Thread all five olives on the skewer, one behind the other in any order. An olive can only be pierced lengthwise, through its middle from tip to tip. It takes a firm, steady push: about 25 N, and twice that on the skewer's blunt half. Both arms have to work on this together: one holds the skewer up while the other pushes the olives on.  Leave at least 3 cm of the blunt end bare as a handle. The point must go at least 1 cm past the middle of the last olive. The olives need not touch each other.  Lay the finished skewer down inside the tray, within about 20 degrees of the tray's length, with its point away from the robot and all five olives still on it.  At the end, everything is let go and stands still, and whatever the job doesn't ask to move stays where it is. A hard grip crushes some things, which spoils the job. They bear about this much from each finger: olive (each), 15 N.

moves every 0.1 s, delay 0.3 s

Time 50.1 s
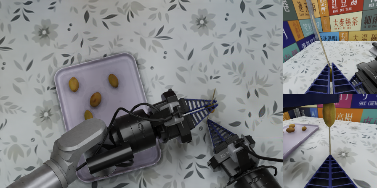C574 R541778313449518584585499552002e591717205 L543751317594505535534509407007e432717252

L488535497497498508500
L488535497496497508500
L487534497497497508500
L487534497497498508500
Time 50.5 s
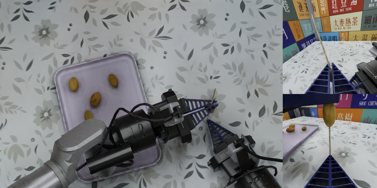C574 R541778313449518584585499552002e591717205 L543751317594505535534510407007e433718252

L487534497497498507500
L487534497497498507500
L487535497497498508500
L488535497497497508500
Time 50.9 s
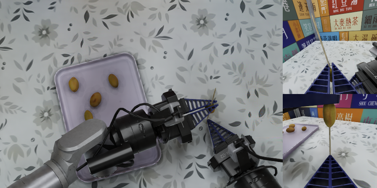C574 R541778313449518584585499552002e591717205 L543751317593505535535509407007e433718252

L488534497497497507500
L488534497497497507500
L488534497497498507500
L487534497497498508500
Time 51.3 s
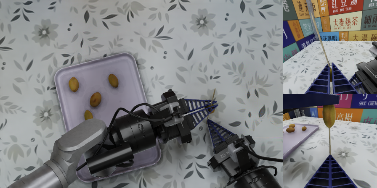C574 R541778313449518584585499552002e591717205 L543751317594505535534510407007e433718252

L487535497497498508500
L488535497497497508500
L488535497497497508500
L488535497497498508500
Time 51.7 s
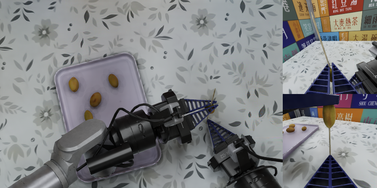C574 R541778313449518584585499552002e591717205 L543751317594505535534509407007e433718251

L487534497497498508500
L487535497497497508500
L487535497497497507500
L488534497497498507500
L488535497496498508500
L487535497496498508500
L487535497497497508500
L487534497497497508500
L487534497497497507500
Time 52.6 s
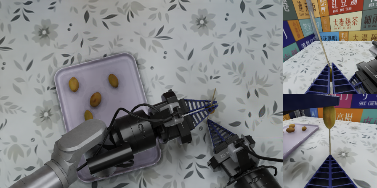C574 R541778313449518584585499552002e591717205 L543752317594505535534509407007e433718251

L487534497497498507500
L487534497497498507500
L488535497497497508500
L488535497497497508500
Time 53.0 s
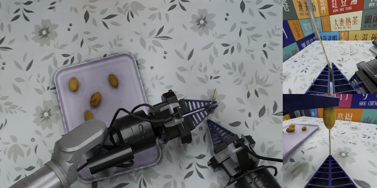C574 R541778313449518584585499552002e591717205 L543752317594505535535510407007e433718251

L488535497497497508500
L487535497496498508500
L487535497496498508500
L487535497497497508500
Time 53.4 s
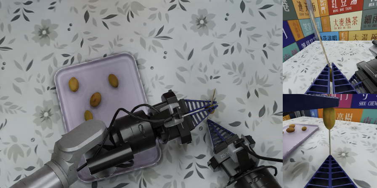C574 R541778313449518584585499552002e591717205 L543752317594505535534510407007e433718251

L487534497497497507500
L487534497497497507500
L487535497497498507500
L487535497497498508500
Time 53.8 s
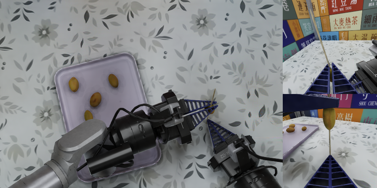C574 R541778313449518584585499552002e591717205 L543752317594505535534509406007e433718252

L488535497497497508500
L488535497497497508500
L488535497497497508500
L487535497497497508500
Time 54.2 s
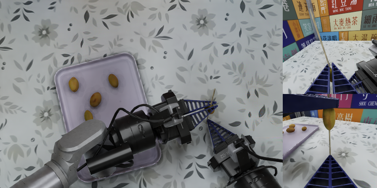C574 R541778313449518584585499552002e591717205 L543752317594505535534509407007e433718251

L487535497496497508500
L487535496496498508500
L487535496497498508500
L489527499498498506500
L491518501498498505500
L491520501498498505500
L491521500499498505500
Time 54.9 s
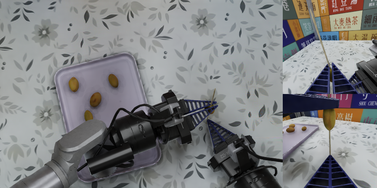C574 R541778313449518584585499552002e591717205 L543752317594505535534509407007e433718251

L491521500499498505500
L492521500498498505500
L492521500498498505500
L492521500498498505500
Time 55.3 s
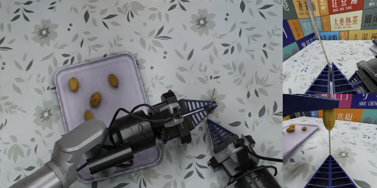C574 R541778313449518584585499552002e591717205 L543752317593505535535509407007e433718251

L492521500498498505500
L492520500498498504500
L491524499498498505500
L491527499498498506500
L491529498497498506500
L490531497497498506500
L489532497497498507500
L489532497497498507500
L489533497497498507500
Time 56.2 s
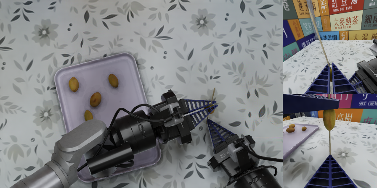C574 R541778313449518584585499552002e591717205 L543752317593505535535509407007e433718251

L488534496497498508500
L488535496497498508500
L488535496497498508500
L488535496497498508500
L488535496497497508500
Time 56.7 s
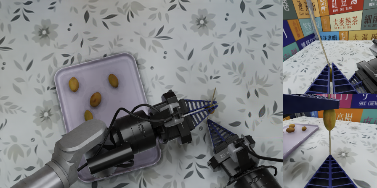C574 R541778313449518584585499552002e591717205 L543753317594505535534509407007e434718251

L488535496497497508500
L488536496497498508500
L488536496497498507500
L487536496497498507500
L487536496496497508500
L487536496496497508500
L487536496496497508500
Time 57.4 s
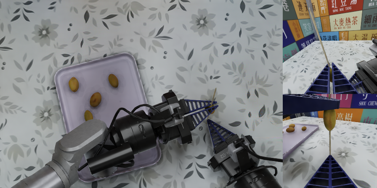C574 R541778313449518584585499552002e591717205 L543753317594504535534510407007e434718251

L487536496496498508500
L487536496497498508500
L487536496497498508500
L487536496497498508500
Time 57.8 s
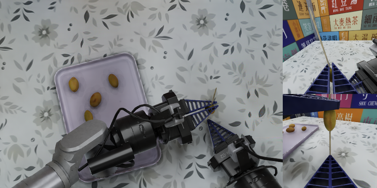C574 R541778313449518584585499552002e591717205 L543753317594505535535509407007e434718251

L487536496497497508500
L487536496497497508500
L487536496496497508500
L487536496496498508500
L487536496496498508500
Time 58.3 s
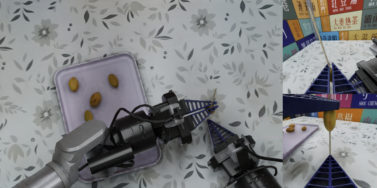C574 R541778313449518584585499552002e591717205 L543753317594505535534510407007e434718251

L487536496497498508500
L487536496497498508500
L487536496497498508500
L487537496497497508500
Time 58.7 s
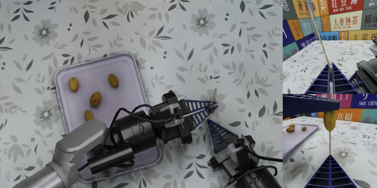C574 R541778313449518584585499552002e591717205 L543753317594505535534509407007e434718251

L487537496497497508500
L487537496496497508500
L487537496496498508500
L487537496496498508500
L487537496496498508500
L487537496497497508500
L487537496497497508500
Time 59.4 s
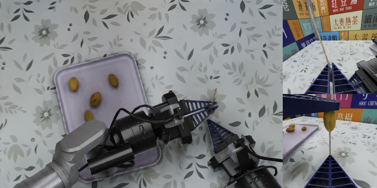C574 R541778313449518584585499552002e591717205 L543753317594504535535510407007e434718251

L487537496496498508500
L487537496496498508500
L487537496496498508500
L486538496497498508500
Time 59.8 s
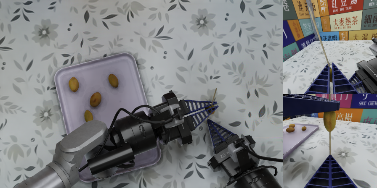C574 R541778313449518584585499552002e591717205 L543753317594504535535510407007e434719251

L486538496497497508500
L487538496496497508500
L487538496496497508500
L486538496496497509500
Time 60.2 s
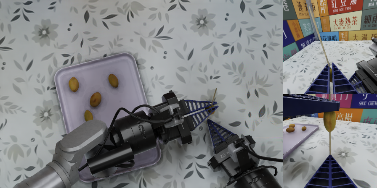C574 R541778313449518584585499552002e591717205 L543753317594504535534510407007e435718251

L486538496496497509500
L486538496496497508500
L486538495496498508500
L486538495496498508500
L486538496496498508500
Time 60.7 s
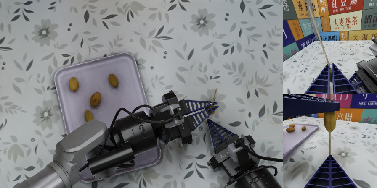C574 R541778313449518584585499552002e591717205 L544753317594504535535510407007e435719251

L486538496496497508500
L486538496496497509500
L486539496496497509500
L486538496496497508500
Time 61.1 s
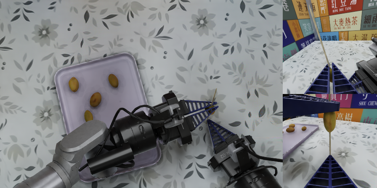C574 R541778313449518584585499552002e591717205 L543753317594504535534510407007e435719251

L486539496497497508500
L486539496497497508500
L486539495496498509500
L486539495496498509500
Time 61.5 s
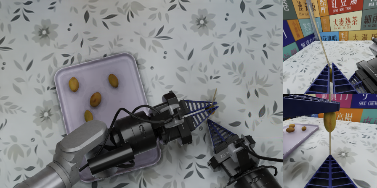C574 R541778313449518584585499552002e591717205 L544753317594504535534510407007e435719251

L486539495496498509500
L486539496496497509500
L486539496496497509500
L486540495496497509500
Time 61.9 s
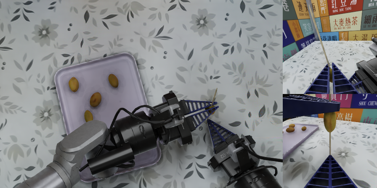C574 R541778313449518584585499552002e591717205 L544753317594504535534510407008e435719251

L486540495496497509500
L486540495496497509500
L486540495496497509500
L486540495496497509500
L486540495496497509500
L486540495496497509500
L486540495496498509500
L486541495496498509500
L486541495496497509500
L486541495496497509500
L486541495496497509500
L485541495496497509500
L485541495496497509500
L485541495496497509500
L488533497497498507500
L490525499497498505500
L489526499497497506500
L489527499497497506500
L489527499497498506500
L489527499497498506500
L490527499497498506500
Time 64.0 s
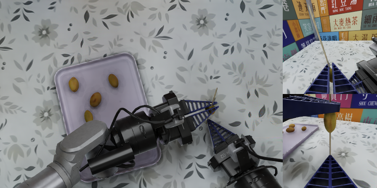C574 R541778313449518584585499552002e591717205 L544753317594504535535510407008e435719251

L490527499498498506500
L490526499498498506500
L490526498497498506500
L488529498497498507500
L487531498497498508500
L487531497497498508500
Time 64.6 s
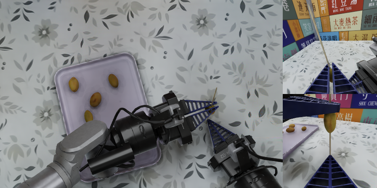C574 R541778313449518584585499552002e591717205 L544754317594504535535509407008e435719251

L487533497497497508500
L487533497497497508500
L487534497497498508500
L487535496497498508500
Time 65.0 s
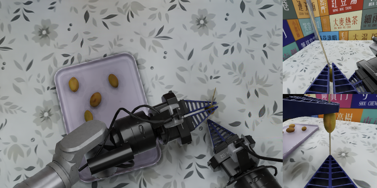C574 R541778313449518584585499552002e591717205 L543754317594504535534509407008e435719251

L487535496496498508500
L487535496496498507500
L487535497497498507500
L487534497497497508500
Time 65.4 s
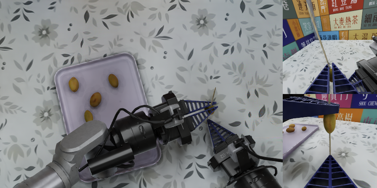C574 R541778313449518584585499552002e591717205 L543754317594505535535509407008e435719251

L487534497497497508500
L487534496497497508500
L487534496497498507500
L487534496497498507500
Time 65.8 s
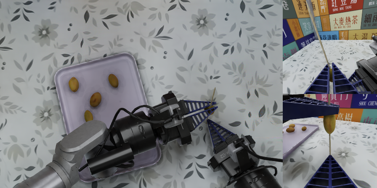C574 R541778313449518584585499552002e591717205 L543754317594505535534509407008e435719251

L487534497496498507500
L488534497496497508500
L488534497497497508500
L488534496497498508500
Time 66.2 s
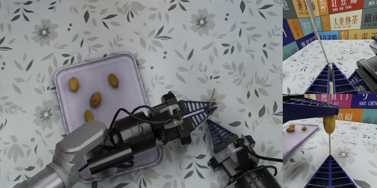C574 R541778313449518584585499552002e591717205 L543754317594505535534510407008e435719251

L487534496497498507500
L487534496497498507500
L488534496496498507500
L488534496496497508500
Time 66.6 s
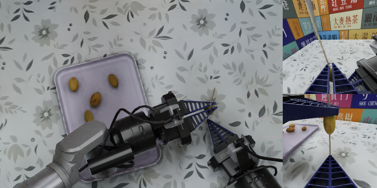C574 R541778313449518584585499552002e591717205 L543755317594505535535510407008e435719251

L488534496496497508500
L487534496497498507500
L487534496497498507500
L487534496496498507500
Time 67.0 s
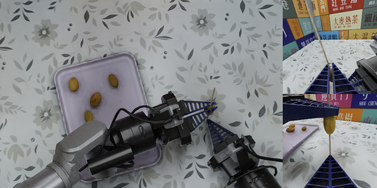C574 R541778313449518584585499552002e591717205 L543755317593505535535510407008e435719251

L488534496496497508500
L488534496497497508500
L487534496497498507500
L487534496497498507500
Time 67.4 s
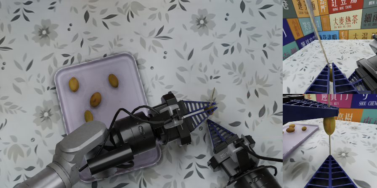C574 R541778313449518584585499552002e591717205 L543755317594505535534510407008e435719251

L487534496496498507500
L488534496496498508500
L488534496497498508500
L487534496497497508500
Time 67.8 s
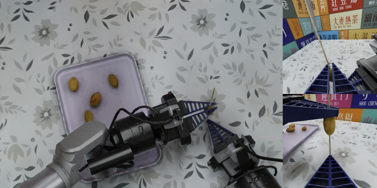C574 R541778313449518584585499552002e591717205 L543755317594505535534510407008e435719251

L487534496497497507500
L488534496497498507500
L488534496496498507500
L488534496496498508500
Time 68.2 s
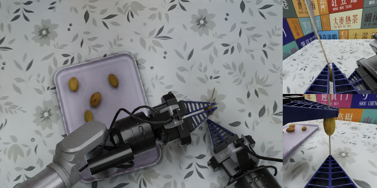C574 R541778313449518584585499552002e591717205 L543755317593505535535510407008e435719251

L488534496496498508500
L487534496497498508500
L487534496497497507500
L487534496497497507500
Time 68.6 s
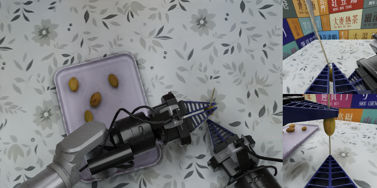C574 R541778313449518584585499552002e591717205 L543755317594505535534509407008e435719251

L487534496496498507500
L487534496496498508500
L488534496497498508500
L488534496497498508500
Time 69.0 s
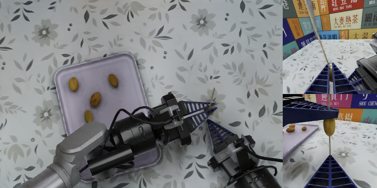C574 R541778313449518584585499552002e591717205 L543755317593505535535510407009e435719250

L488534496497498508500
L488535496497498508500
L488535496497498508500
L488535496497498508500
L487535495497498508500
L487535495497498507500
L487535495497498507500
L488535496496497508500
L488535496496497508500
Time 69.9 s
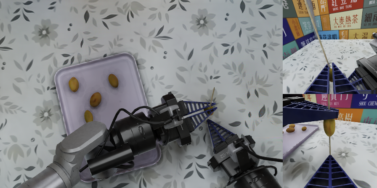C574 R541778313449518584585499552002e591717205 L543756317594505535535510407009e435719250

L487535495496498508500
L487535495496498507500
L487535495497498507500
L487535495497498508500
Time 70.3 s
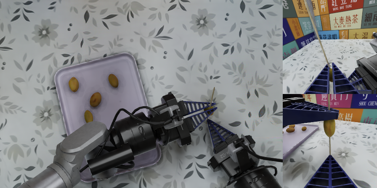C574 R541778313449518584585499552002e591717205 L543756317593505535535510407009e436719250

L487535495496497508500
L488535495496497508500
L487535495496498508500
L487535495496498508500
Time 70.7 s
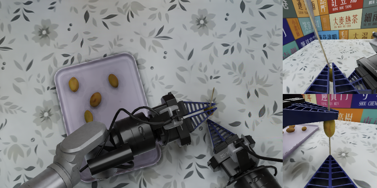C574 R541778313449518584585499552002e591717205 L543756317594504535535510407009e436719250

L487534495497498507500
L488534495497498507500
L488534495497498508500
L488534495496498508500
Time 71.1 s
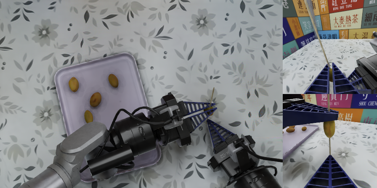C574 R541778313449518584585499552002e591717205 L543756316593505535535509407009e436719250

L488534495496498508500
L488534495497498508500
L488535495497498508500
L487535495497498507500
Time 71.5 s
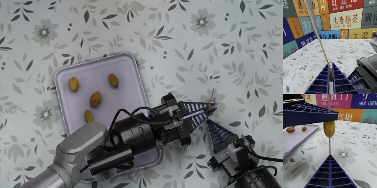C574 R541778313449518584585499552002e591717205 L543756316593505535535509407009e436719250

L487535495497498507500
L488535495496498508500
L488535495496498508500
L488534495497498508500
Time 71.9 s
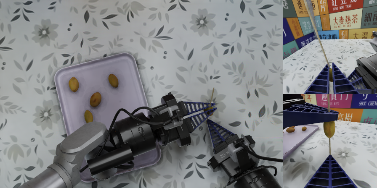C574 R541778313449518584585499552002e591717205 L543756316594505535535510407009e436719250

L487534495497498508500
L487535495497498508500
L490527497497498506500
L492518500498498505500
L492519500498498505500
L491520499498498505500
L491520499498498505500
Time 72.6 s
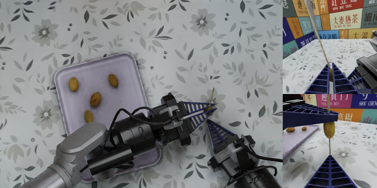C574 R541778313449518584585499552002e591717205 L543757316593505535535509407009e436719250

L491520499498498505500
L492520499498498504500
L492520499498498504500
L492520499498499504500
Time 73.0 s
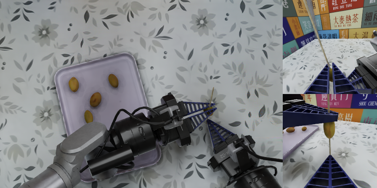C574 R541778313449518584585499552002e591717205 L543757317593505536535510407009e436719250

L492520499498499505500
L492520499498498505500
L492522499498498505500
L492525498498498505500
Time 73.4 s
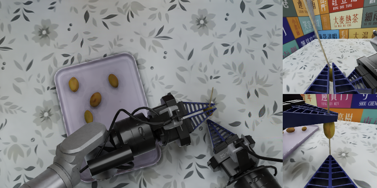C574 R541778313449518584585499552002e591717205 L543757316593505535535509407009e436719250

L491527497498498506500
L490530496497498506500
L490531496497498506500
L489532496497498507500
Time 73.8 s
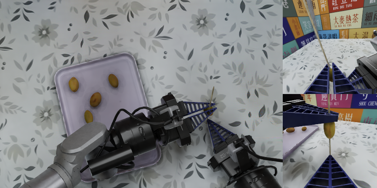C574 R541778313449518584585499552002e591717205 L543757317593505536535510407009e436719250

L488533495496498507500
L488534495496498507500
L488535494496498508500
L488535494496498508500
